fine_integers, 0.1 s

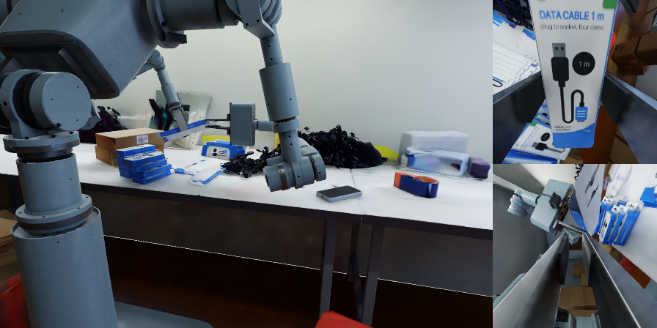R 395 -106 236, 0 100 0, -1 0 -100, 17. L 416 13 199, -30 -48 -82, -82 -31 48, 62. Camera -647 -542 382, 93 26 -26, 27 -96 0
39474,-10597,23629,-15673,89,72,1692,41555,1316,19894,21527,-13498,42,6166

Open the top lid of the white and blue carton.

39474,-10597,23630,-15682,105,77,1693,41593,1636,19741,21875,-15210,130,4808
